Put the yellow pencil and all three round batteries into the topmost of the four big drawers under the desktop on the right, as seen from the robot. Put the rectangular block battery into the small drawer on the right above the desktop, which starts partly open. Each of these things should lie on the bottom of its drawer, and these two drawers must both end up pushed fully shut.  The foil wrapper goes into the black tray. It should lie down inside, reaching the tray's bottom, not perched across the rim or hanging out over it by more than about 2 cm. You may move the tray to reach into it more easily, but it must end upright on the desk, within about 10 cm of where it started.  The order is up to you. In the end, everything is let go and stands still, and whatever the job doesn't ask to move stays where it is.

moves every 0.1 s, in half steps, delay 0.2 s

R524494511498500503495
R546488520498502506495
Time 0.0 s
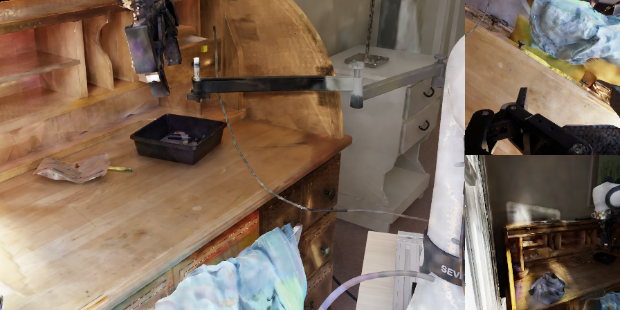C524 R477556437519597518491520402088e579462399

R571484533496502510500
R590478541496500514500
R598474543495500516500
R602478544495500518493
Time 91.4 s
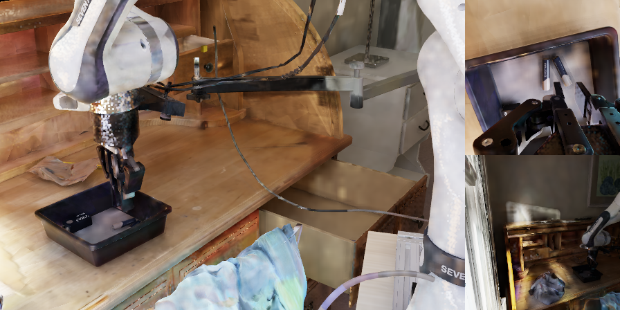C524 R452619469503600500559498419020e519480408

R473518513
R474518512
R475516513498498506500
R478516512
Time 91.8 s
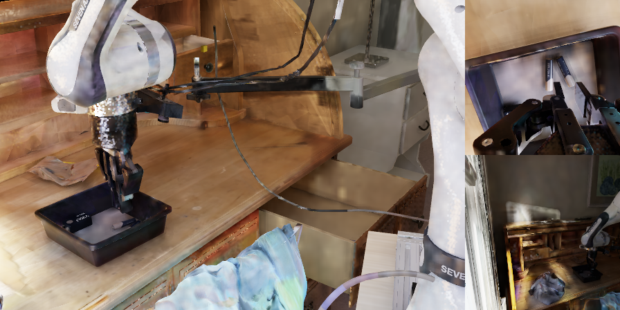C524 R451620469503600500559499419020e518481408

R486512510
R491508506
R495502504
R498498499
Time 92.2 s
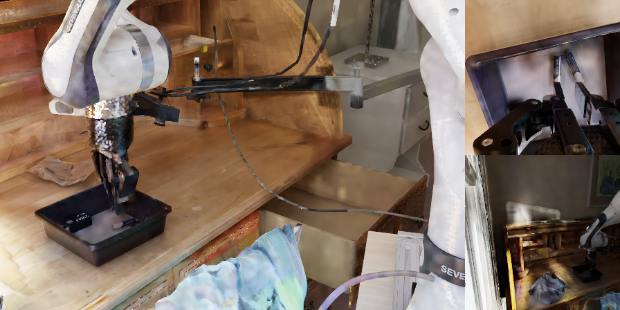C524 R449622471501600500560499420020e516483408

R501496498
R501496498
R502496497
R502496497
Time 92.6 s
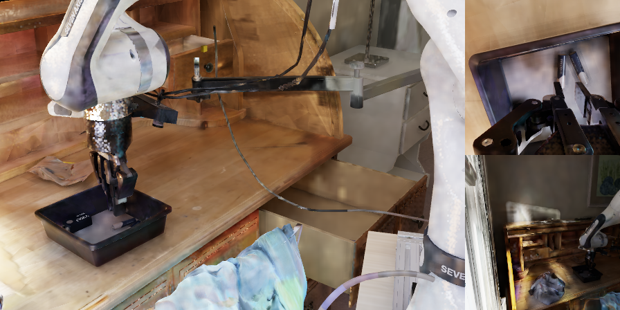C524 R448622471501600500560500420020e515483408

R502496497
R502496497
R502496497
R502496497
R502496497
R502496497
R504496498
R504498498
R505500496
R504500498
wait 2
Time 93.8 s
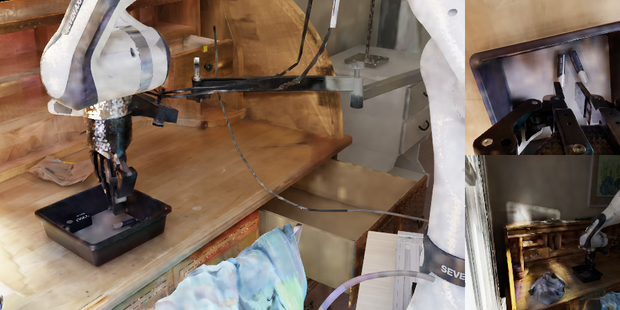C524 R448622471501600500559500420020e516483409

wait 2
R497506501
R495510504
R492516505
R491516506
R491522506
R493528507
R494530510
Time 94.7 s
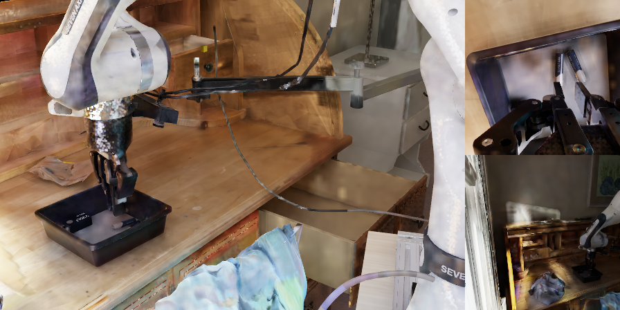C524 R448622470500600499559499420020e516483409

R494534513
R494536513
R493536515
R491532513
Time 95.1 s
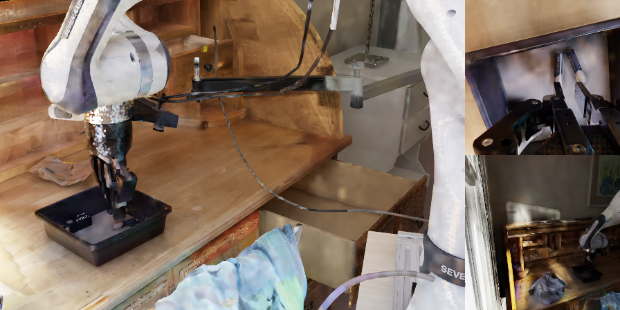C524 R448624470500600499559499419020e515484409

R491530513
R490528512
R489528514
R489528514
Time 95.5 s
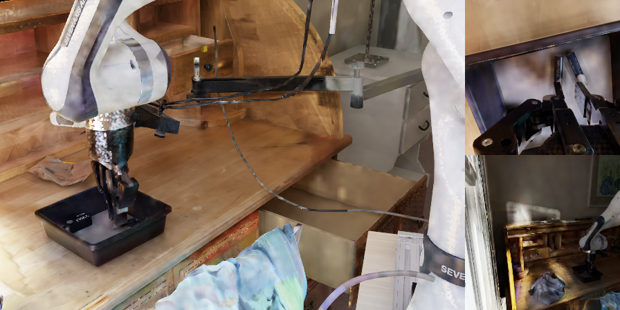C524 R449626469501600499559499419020e514485409

R489526514
R489526514
R488524516
R488522516
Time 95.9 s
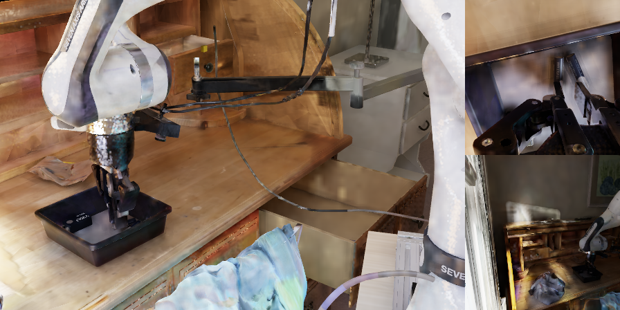C524 R449628469501600499559499419020e513486409

R488522516
R486522515
R487522513
R489522514
R489522514
R489522514
R489520514
R490520512
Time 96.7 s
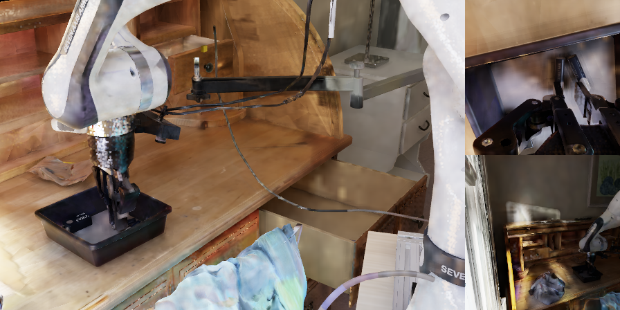C524 R449629470500600499559499419020e512487409

R492514509
R494506506
R500500500
R500500500
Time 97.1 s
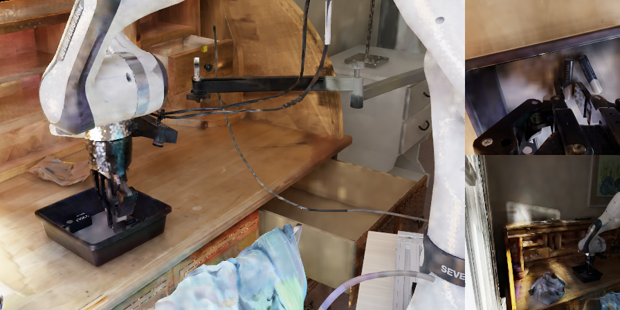C524 R447631471501600500559500420020e510488410

hold
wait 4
R503500499500500500479
R503500499500500500479
R503500499500500500482
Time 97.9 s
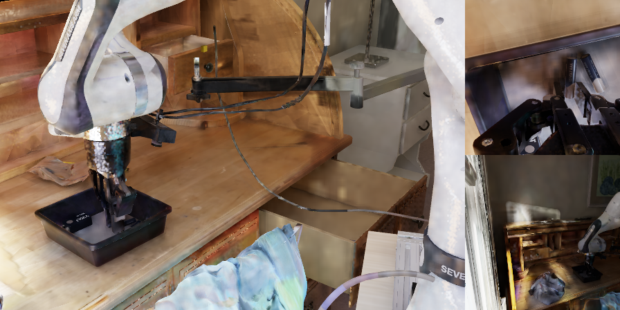C524 R447631471500600500560500420018e510489410

R504500498500500500491
R504500498500500500491
R504500498500500500491
R504500498
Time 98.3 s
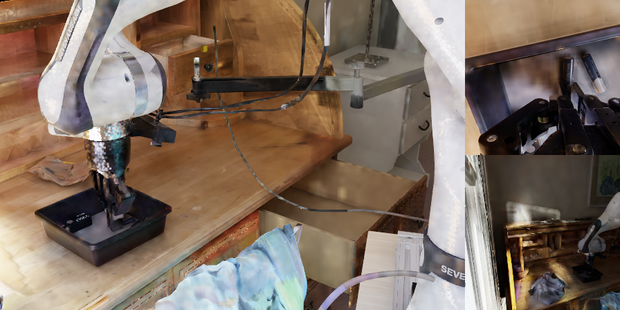C524 R447631471500600500560500420009e511488410

R504500498
R504500498
R504500498
R504500498
R504502498
R504502498
R504500498
R500500500
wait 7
R500474500
R500448500
R500422500
R501398498
R511396490502504497491
R522404488507510493491
R540418483516518489491
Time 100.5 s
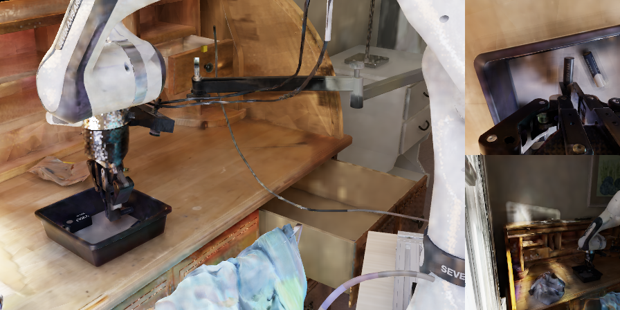C524 R446623473500600502560502420009e513486408

R552428478524524485491
R563436476531530482491
R568440475533532481491
R572446480536534480491e551464450
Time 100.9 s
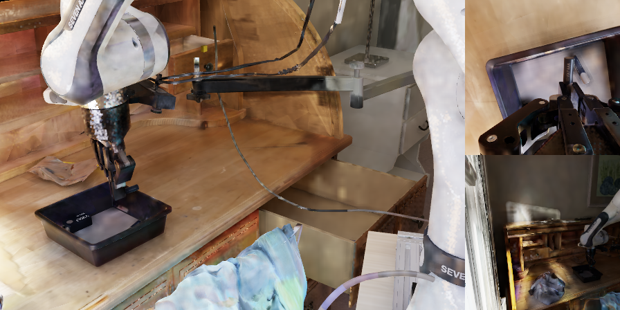C524 R451614472507599512554507416009e519480402

R577448483539536480491
R588454496541534481491
R596458506541534484491
R575468510531524489491
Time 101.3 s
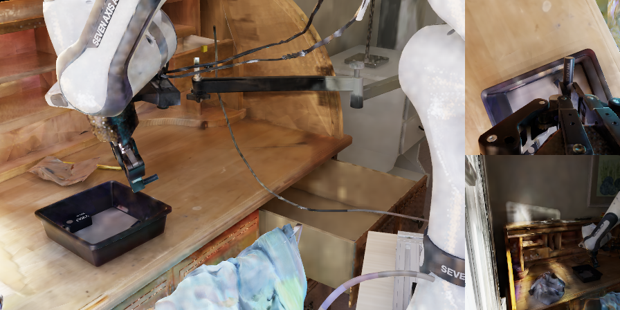C524 R461609470520593529543519411009e523477394

R575474519530522490491
R581478530530520490491
R587478539533520490491
R591482544534518491491
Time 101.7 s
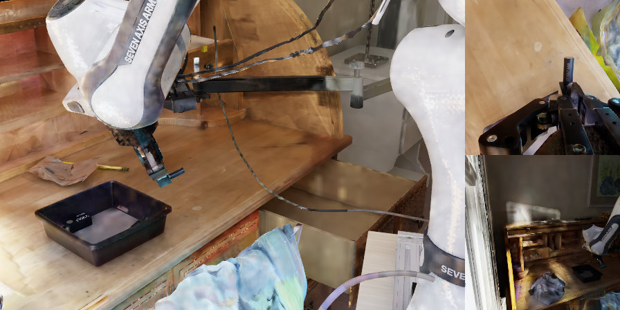C524 R473607471529588539535528411009e526476387

R589486547535514494491e505506463
R587488550535512494491e500510462
R561488539527508498491
R560490540526508500491
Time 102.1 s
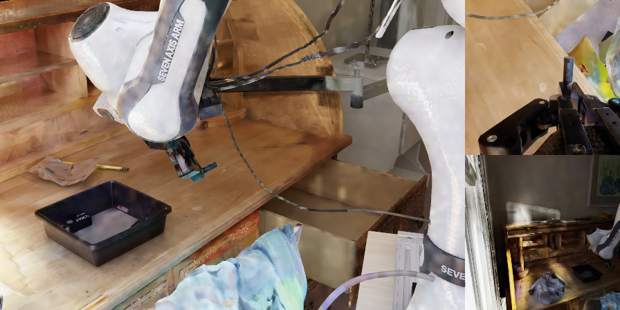C524 R487607477537580548530538413009e526477382

R562488544526506500491
R572490551529506499491
R554490542524504499491
R556492543523504501491
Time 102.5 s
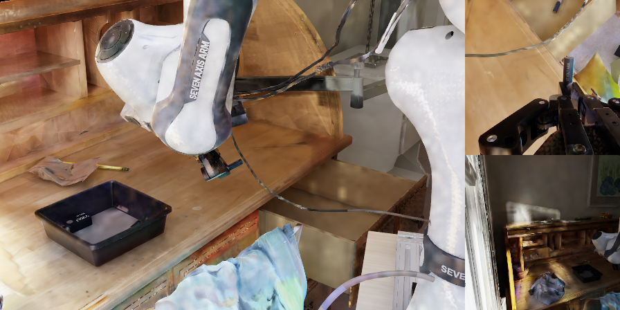C524 R498608482540575553528545415009e525479379

R558492546523504501491
R570492554526504500491
R554492546522504500491
R556494550522504500491
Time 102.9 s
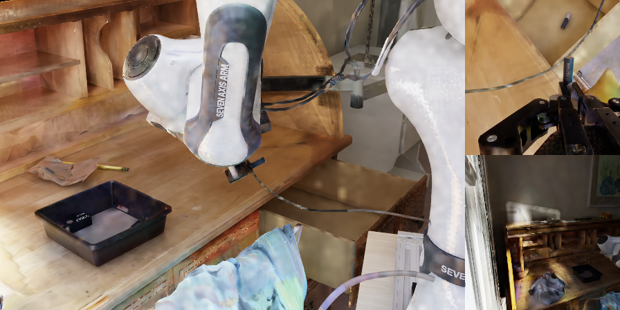C524 R508609487542570558527551419009e522483375

R558496554522504502491
R568500557522504502491
R554500546518504502491
R555506547519504500491
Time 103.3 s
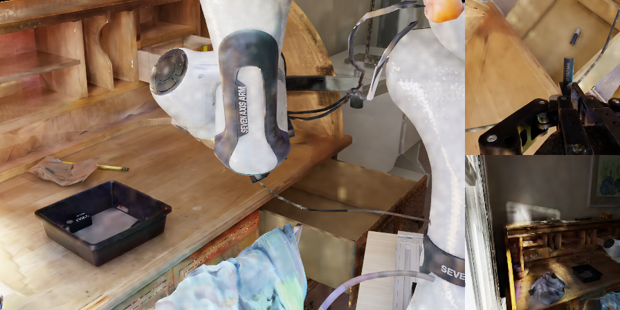C524 R519610493544564563526558423009e516490372

R557510548519504503491
R565514554522506502491
R552510545518504502491
R555512547518506502491
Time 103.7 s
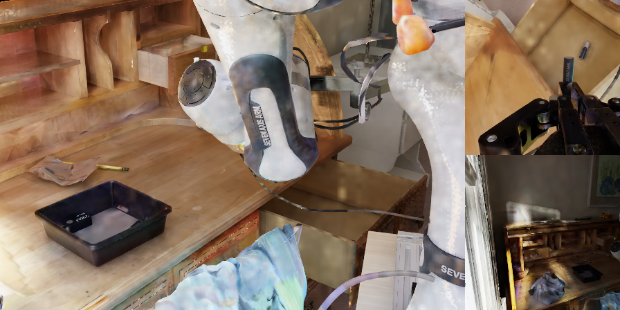C524 R529611499545560566523563426009e510497373

R555514547518508505491
R565520551519510507491
R550516544516508505491
R552522545515510507491
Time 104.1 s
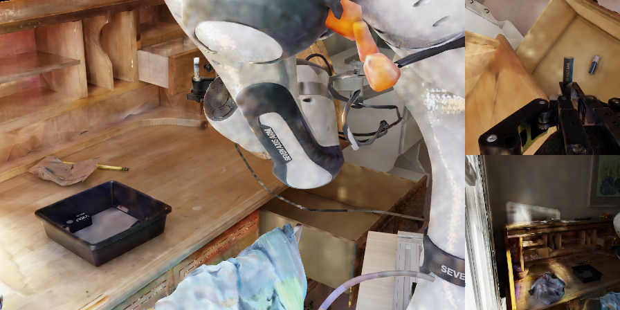C524 R538613504546557568521568429009e503506375

R554526546515512510491
R560534550516516515491
R544526542514514511491
R543534544514518516491
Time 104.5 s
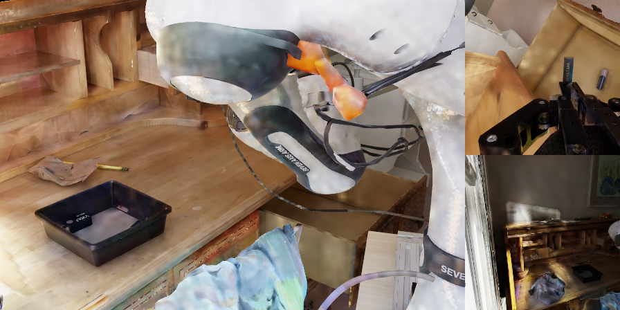C524 R548617509549554569515572432009e497515381

R539544546513522520491
R526538538510518521491
R524548537507522526491
R521556535507528530491
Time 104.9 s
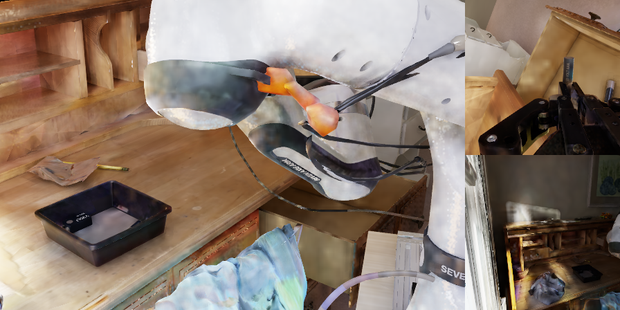C524 R557621513551554567506576435009e492523390

R518574531501532539491
R517590530495534544491
R507570523495526537491
R498572515485518535491
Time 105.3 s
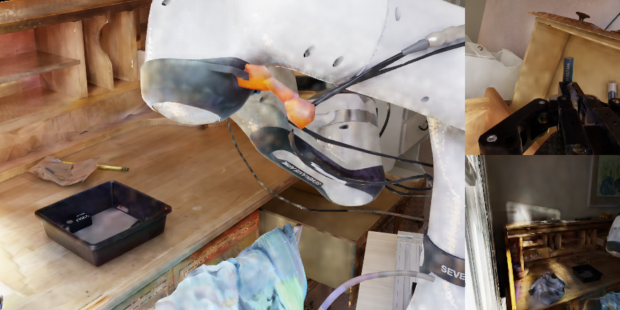C524 R564632517552561560486576436009e492525406

R487574506475508536491
R475576494463494531491
R473570490456484524491
R468554491455474519491
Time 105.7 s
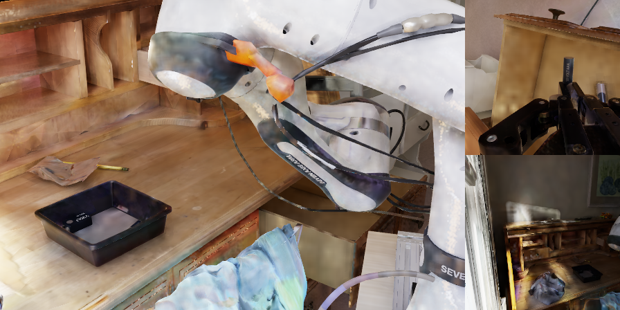C524 R566642517547571553476568430009e495524422

R462542492455468514491
R459536490458464511491
R459532490460462508491
R460532491462462507491
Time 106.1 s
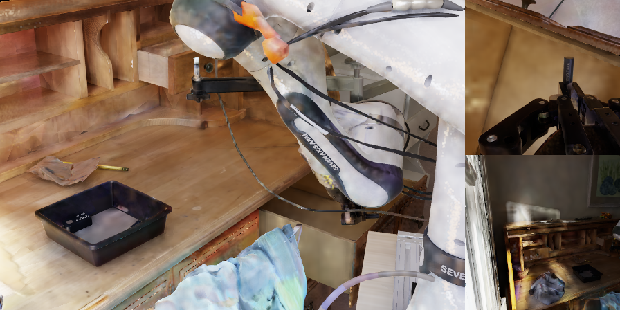C524 R566652513538583541484549414009e502518438

R464532494463462505491
R472530499469466504491
R480528506473472502491
R489528517483480501491
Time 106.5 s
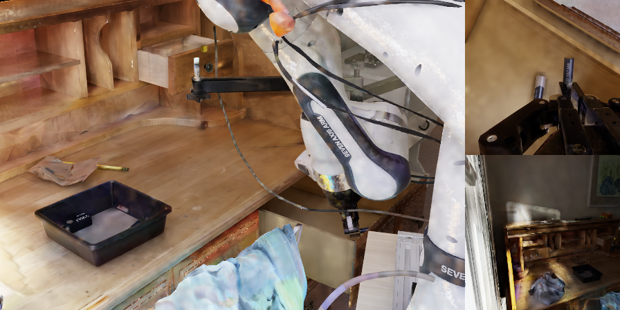C524 R562659510529591531501532405009e510514448

R493528522488488500491
R498524525493492500491
R499518521496494500491
R503518521
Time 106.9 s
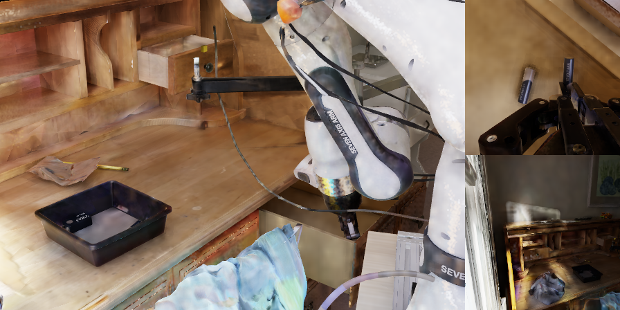C524 R561664510526593526507525403009e516514455

R504518519
R502520520
R502520520
R500520522
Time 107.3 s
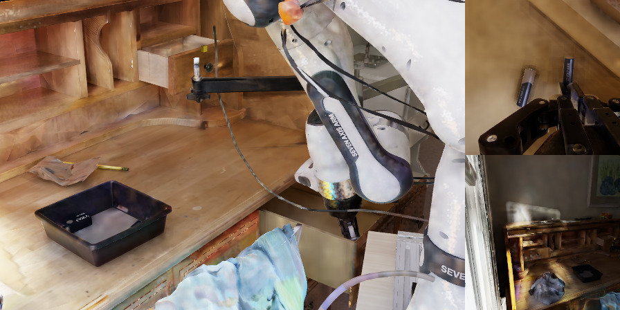C524 R562667511526593525508524403009e517516457

R502520523
R500514522
R497510519
R495504518
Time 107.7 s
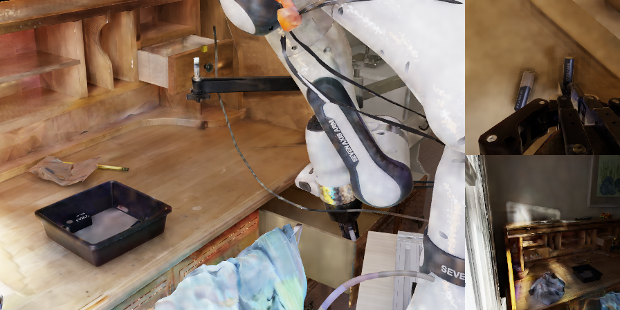C524 R563669511527593525510523403009e517519458

R495502516
R493500515
R493500515
R494500513
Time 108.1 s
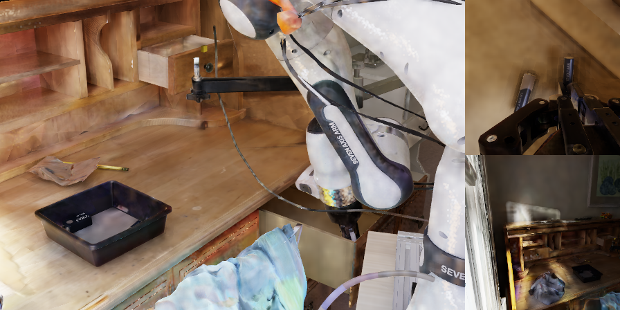C524 R563670512527593525510523403009e517520459

R496500510
hold
hold
R498498496
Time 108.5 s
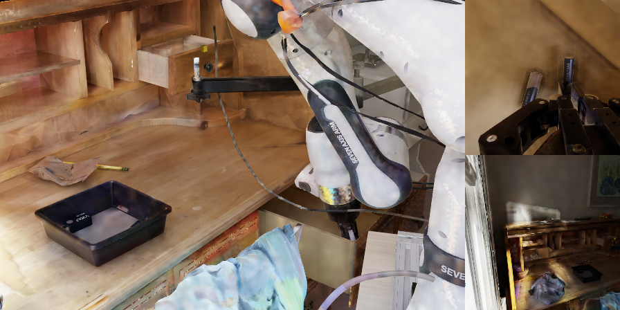C524 R563670514526593525510524403009e518520459

R498498496
R498498496
hold
hold
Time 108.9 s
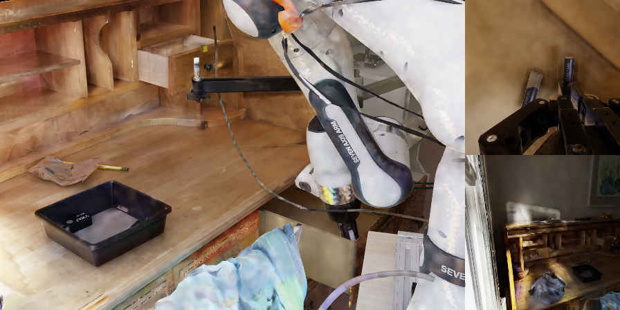C524 R563670514526593525510523403009e518520460

hold
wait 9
R503496499
R503496499501500498514
R503496499501500498514
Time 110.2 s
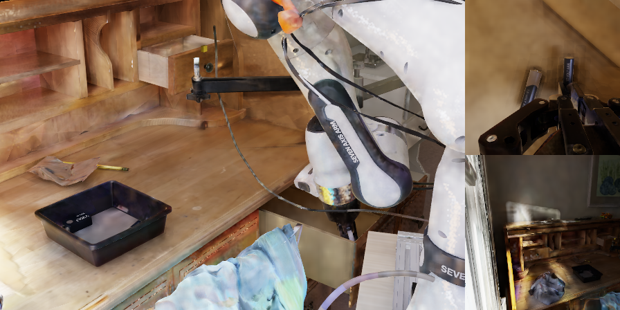C524 R562670513526593525510523403009e518520459

R503498499501500498514
R504498500501502498505
R503498502
R503500502
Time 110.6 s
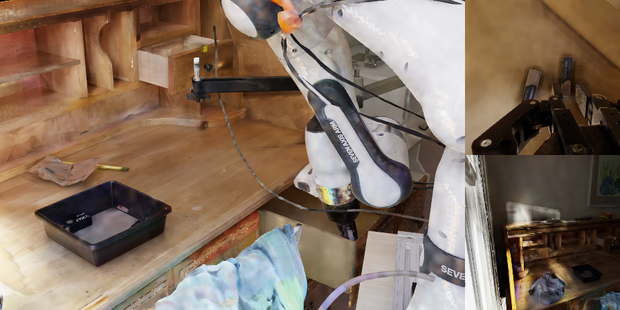C524 R562670513526593525510523403023e518520459

hold
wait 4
R494478494
R489454488
R483440487
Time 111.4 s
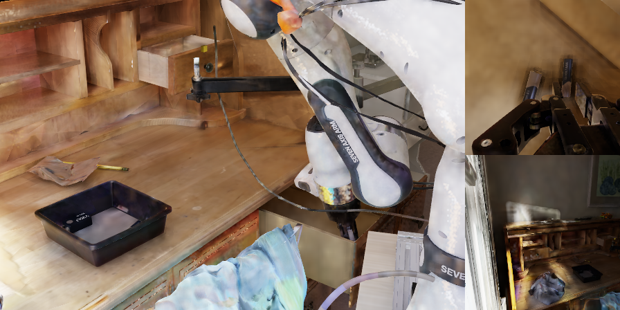C524 R563670513526593525509524403023e518519458

R479430484501498498500
R475434494509498494500
R475438503514498490500
R470444521525500480500
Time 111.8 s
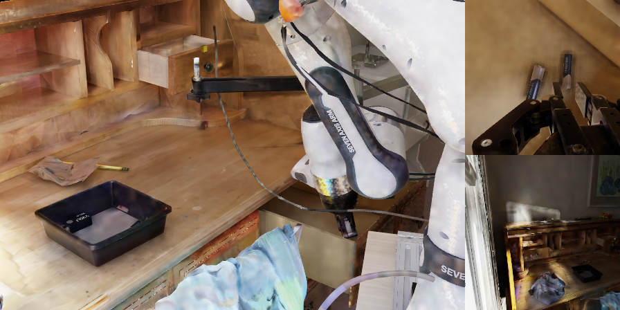C524 R560662513527592527508526404023e515513453

R464448534535500475500
R461450546542500472500
R466454554546500468500e389594346
R477448554549502467500
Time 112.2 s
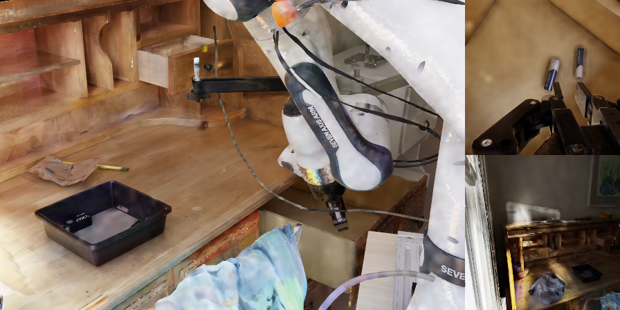C524 R555652516536585539510538408023e506513438

R488438556551502468500
R500422545552504474500
R509410534552504478500
R521398516550506485500
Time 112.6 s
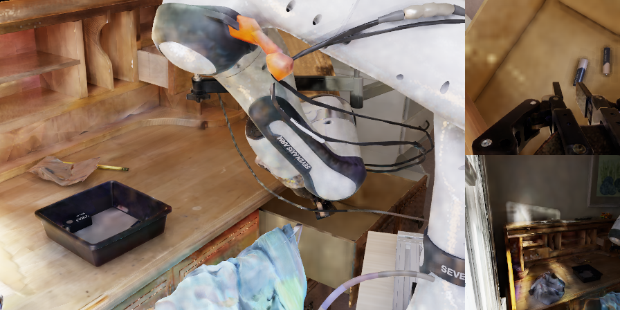C524 R551644521549568555514556418023e494522417

R528390501548506488500
R520392487539504491500
R508398477529502492500
R480410464512496493500
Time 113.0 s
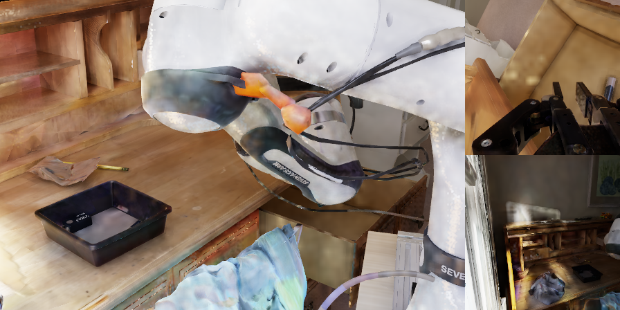C524 R555629520556551566514572432023e491528398

R458418454497492493500
R438436444482490495500
R427452437467488496500
R428470438463488498500
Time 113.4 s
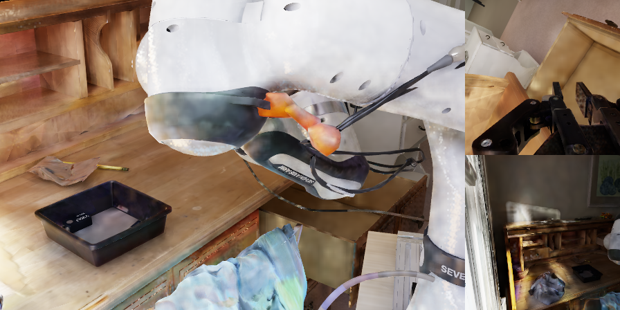C524 R552616515557543570519576438023e494523384

R424482437455488500500e578334504
R421488438452486498500
R426492448456486498500
R419494448453484499500
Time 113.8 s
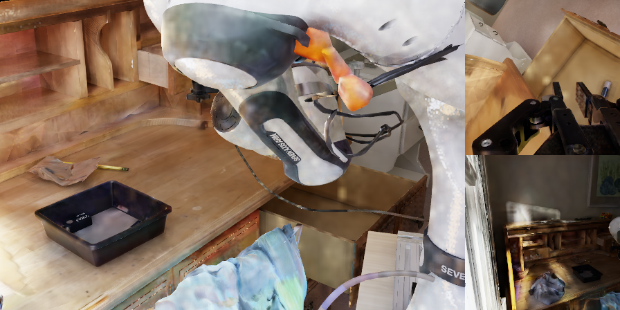C524 R543611506555552566526564428023e502506378

R412494449452482498500
R420492458458484499500
R409490461458482502500e592390564
R403488462457478501500
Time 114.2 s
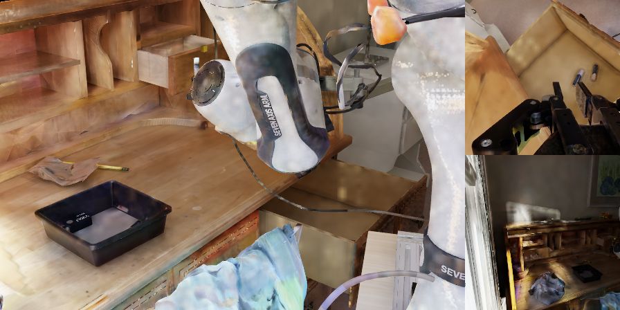C524 R534610498553562558532548419023e513490380

R411488472463480502500
R405486470462478504500
R400484472460476503500
R408482477465476504500
